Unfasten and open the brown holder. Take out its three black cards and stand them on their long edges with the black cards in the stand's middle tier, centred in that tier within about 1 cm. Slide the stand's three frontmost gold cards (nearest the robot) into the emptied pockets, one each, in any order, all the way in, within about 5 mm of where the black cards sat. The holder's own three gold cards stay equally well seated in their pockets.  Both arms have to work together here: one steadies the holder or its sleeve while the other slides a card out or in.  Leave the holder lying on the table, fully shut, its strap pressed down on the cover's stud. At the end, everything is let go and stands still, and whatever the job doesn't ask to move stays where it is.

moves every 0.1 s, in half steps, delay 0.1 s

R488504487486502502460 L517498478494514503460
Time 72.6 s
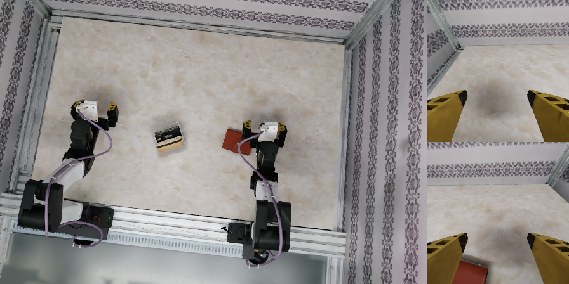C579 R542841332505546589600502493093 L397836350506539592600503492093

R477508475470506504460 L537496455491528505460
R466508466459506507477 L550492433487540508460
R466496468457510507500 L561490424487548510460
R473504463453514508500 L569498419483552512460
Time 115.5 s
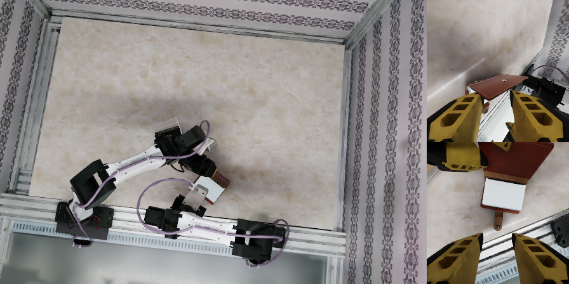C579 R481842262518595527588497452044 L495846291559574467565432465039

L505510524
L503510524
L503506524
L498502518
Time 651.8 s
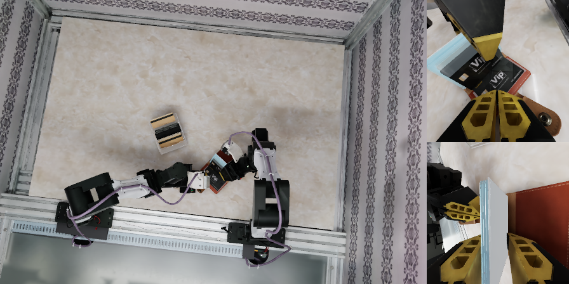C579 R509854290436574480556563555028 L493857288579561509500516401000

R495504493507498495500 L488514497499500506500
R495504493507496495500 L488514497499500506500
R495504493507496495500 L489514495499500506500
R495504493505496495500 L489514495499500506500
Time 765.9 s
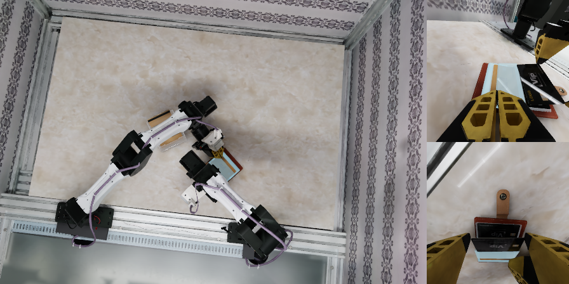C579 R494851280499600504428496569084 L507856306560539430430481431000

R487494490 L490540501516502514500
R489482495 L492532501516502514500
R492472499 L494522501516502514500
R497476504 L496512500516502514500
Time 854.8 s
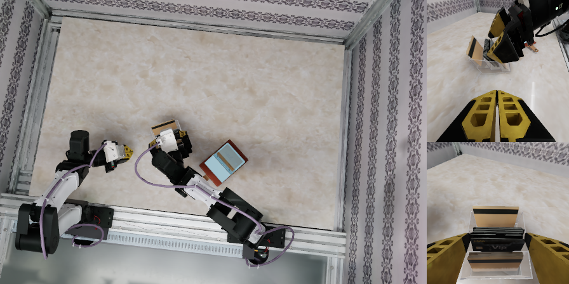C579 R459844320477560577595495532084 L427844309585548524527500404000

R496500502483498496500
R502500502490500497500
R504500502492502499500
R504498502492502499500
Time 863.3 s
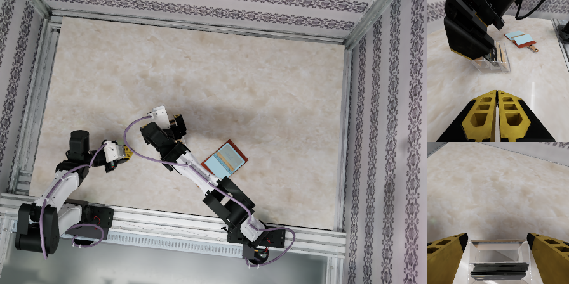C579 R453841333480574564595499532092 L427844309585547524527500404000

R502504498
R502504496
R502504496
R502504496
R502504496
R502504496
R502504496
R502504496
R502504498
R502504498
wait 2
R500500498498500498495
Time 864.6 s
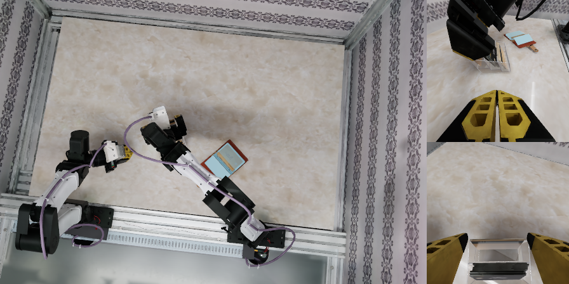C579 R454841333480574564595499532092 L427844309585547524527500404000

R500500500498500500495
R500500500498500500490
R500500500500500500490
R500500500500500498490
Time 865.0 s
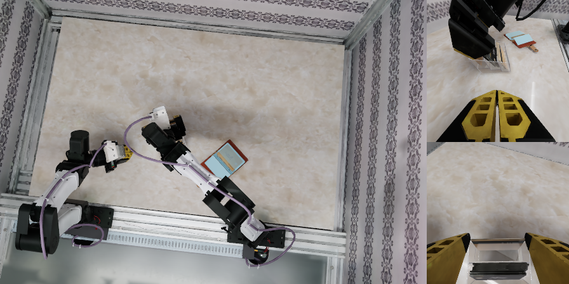C579 R454841333480574564595499532085 L427844309585547524527500404000

R500498500500500498490
R500498500500500500495
R500500500500500500495
R500500500500500500495
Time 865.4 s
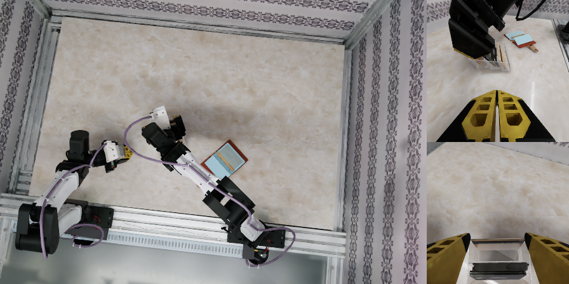C579 R454841333480574564595499532084 L427844309585547524527500404000

R500500500500500500505
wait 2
R500480502
R498460504
R497432508
R495406513
R497406512
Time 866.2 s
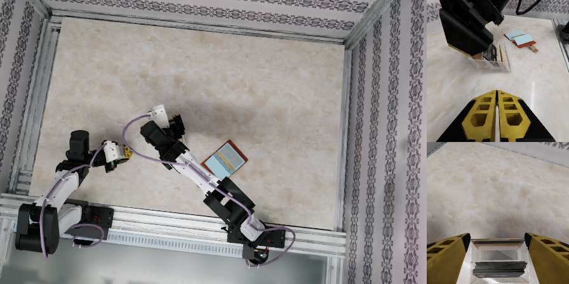C579 R453838333480575563595498532084 L427844309585547524527500404000

R531430502494514503500
R564456492484526504500
R589468485479538507500
R597462486479546509500
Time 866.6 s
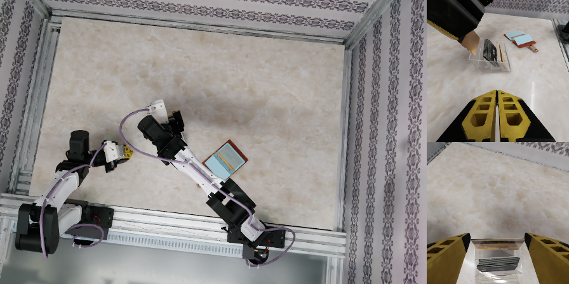C579 R455832335484578561596499526084 L427844309585547524527500404000

R595454487481550512500
R593454485481552512500
R587458485483548512500 L517498478
R583462484485544510500 L537498453
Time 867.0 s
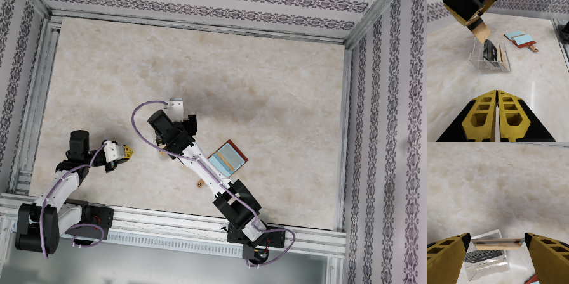C579 R468832334495584553600503504084 L428844309585547524527500404000

R573462483487540508500 L547498438
R575470473487538508500 L552496445
R582478464487538510500 L554498459498488502500
R586486457487536510500 L551500472497486504500
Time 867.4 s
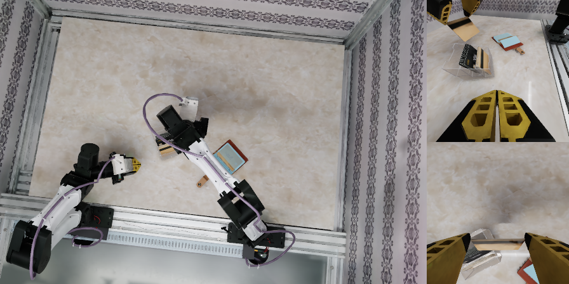C579 R478831333503588546599505485084 L436843296586547518520501402000

R593500449485536508500 L557502491497482506500
R590510445481534506500 L565502508499480510500
R586514445481532506500 L572502515499482510500
R588514445481534506500 L579494523501482510500
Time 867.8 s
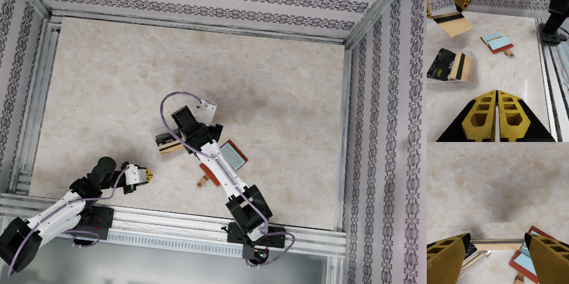C579 R490833329507592540594507468084 L446845288584552514518498402000

R590514443483534506500 L590478531509482505500
R586512443483534506500 L594466531512484501500
R586512441483532506500 L596472531510484501500
R584514442481534506500 L596480529508484501500
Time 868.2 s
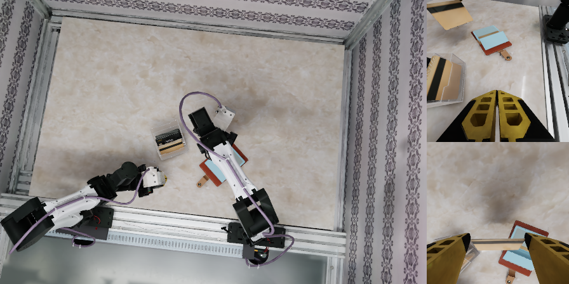C579 R503837325510595531588506452084 L459847286580559513518498402000

R581514440481532506500 L594484525506486501500
R581516438481532506500 L594490529508488499500
R583518436481532506500 L597496535507488495500
R579516436480532504500 L595500537507488495500
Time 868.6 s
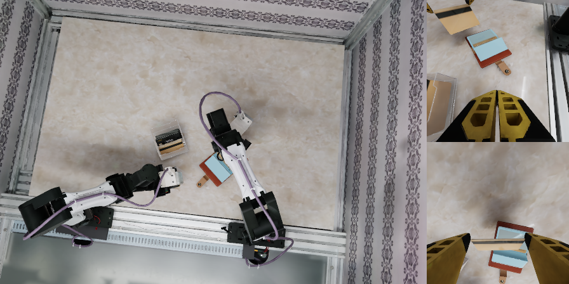C579 R515841320512597522578504438084 L472848286577562513519498402000

R552506449484522504500 L597500537507490493500
R525498459488512503500 L599496534509490491500
R510492467492504501500 L597496533509492491500
R506492467494504501500 L574496527507492491500
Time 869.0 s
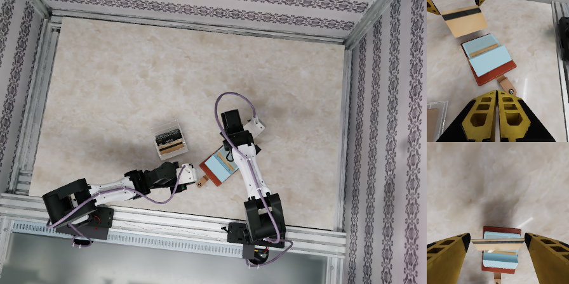C579 R523843317512598516571502430084 L485851289576563514520498402000

R506492467494502501500 L561496525507492493500
R506492467494502501500 L555496524507492493500
R507492473494502499500 L557496521507492493500
R504496483 L553498520505494493500
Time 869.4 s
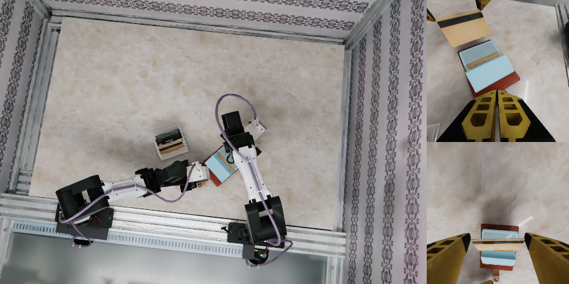C579 R523842315511598515571502430084 L492852291577562515521499402000

R503502490 L547498519505494495500
R502502496 L542498517505494495500
L538498516505494495500
L536502514506494497500
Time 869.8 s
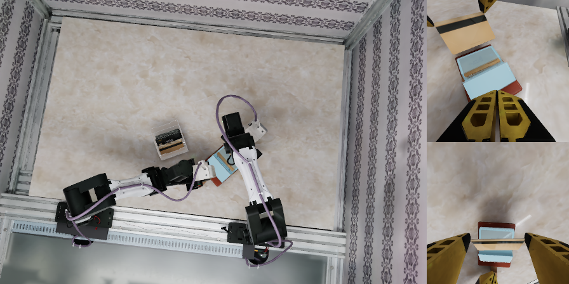C579 R524842313512598513571500429084 L497853292577561516521499402000

L536502514506494497500
L534502514506494497500
L526502513506494497500
L520502512504492498500
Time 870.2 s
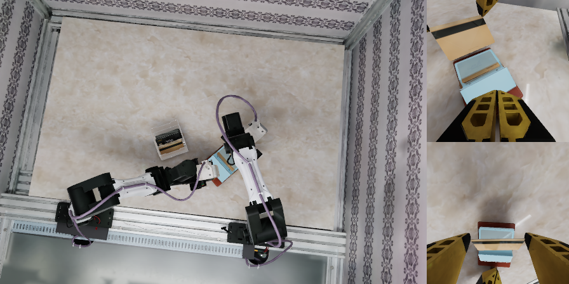C579 R524842313512598512571500429084 L500853293578561516520499402000

L518502512504492498500
L518502512504494498500
L518502512506494497500
L515500510506496497500
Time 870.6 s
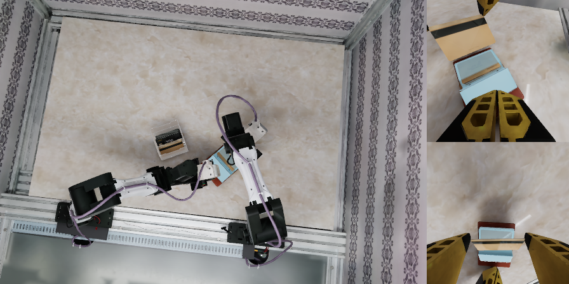C579 R524842313512598512571500429084 L500854293577561517522499402000

L511494507504496498500
L509492505
L504494503
hold
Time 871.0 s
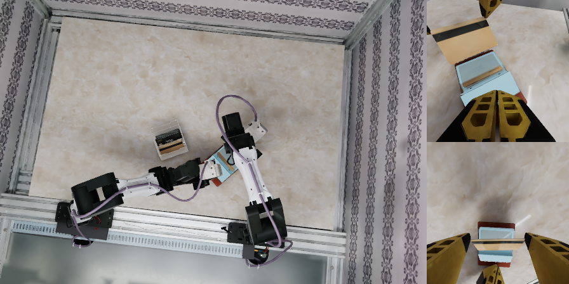C579 R524842313512598512571500429084 L502853294578560519524501403000

hold
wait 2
R494506497498504500500 L483504492
R489510491498506502500 L468506488
R489510491496506502500 L466508486
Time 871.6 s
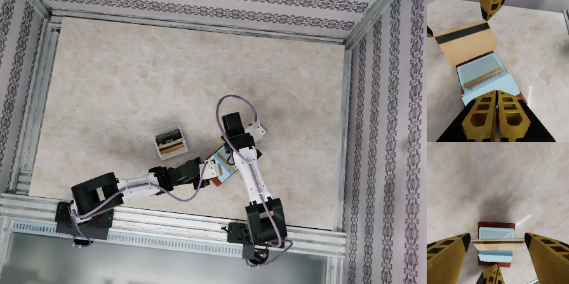C579 R524842313512599512570501428084 L502853294578560520524501403000

R482514486494506503500 L464510484
R478516483494506503500 L472498485
R480516482492506503500 L478490488
R481520480492506503500 L485492492
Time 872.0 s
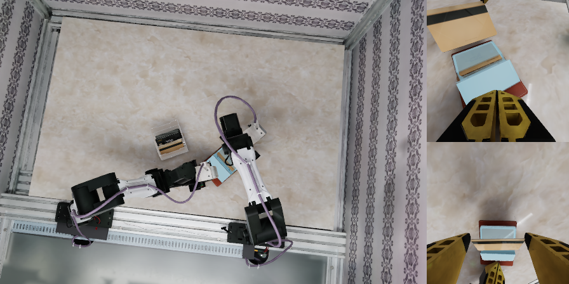C579 R522842312512599512568501426084 L498857292577561519524501403000

R484520482490506503500 L485496494
R481522478488506503500 L487500493
R482520482490504503500 L487502493
R486516482490502503500 L489504495
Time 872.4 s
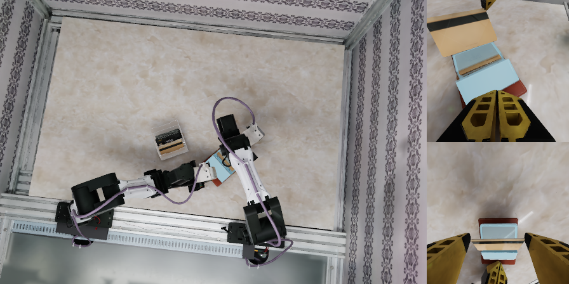C579 R520843312511599511565501424084 L498857292578560519524501403000

R490514483490500503500 L492510497
R492514485490500501500 L492512497
R492514485490500501500 L494516499
R492514485490500501500 L494516499
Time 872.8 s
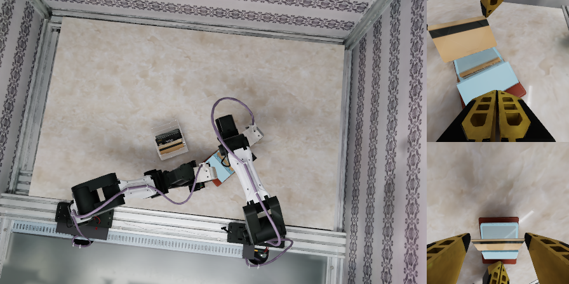C579 R520844311512599511564501424084 L498857292579559520524501403000

R492510487492498503500 L494512499
R495506491 L494508499
R497502494 L494508499
R498502496 L494510499
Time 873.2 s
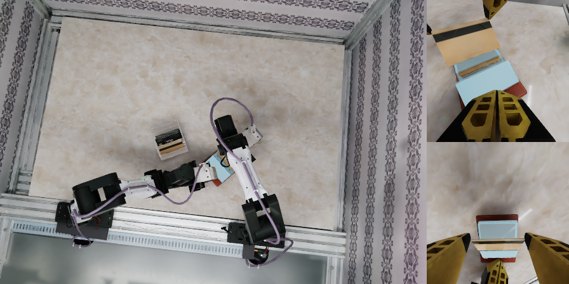C579 R519845310511599508565499424084 L498857292578559519524501403000

L494510499
L494508499
L494508499
L494508499
L494508499
L494508499
L494508499
L494508499
L494508499
L494508499
L494508499
L494508499
L494508499
L494508499
L496508498
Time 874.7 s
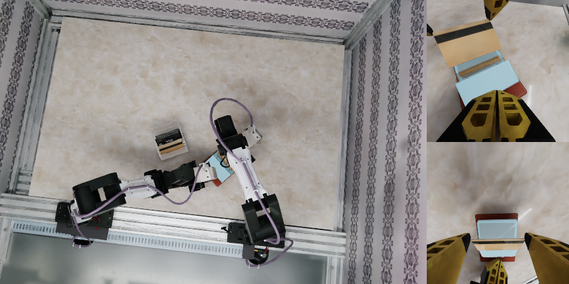C579 R519845309510599507565499424084 L498858292578559519524501403000

L496506498
L496506498
L496506498
L496506498
L496506498
R498504498 L498510498
R493508495 L498514498
R494506497 L498514498
R492506499500500502500 L498516498
R492506501 L498520498
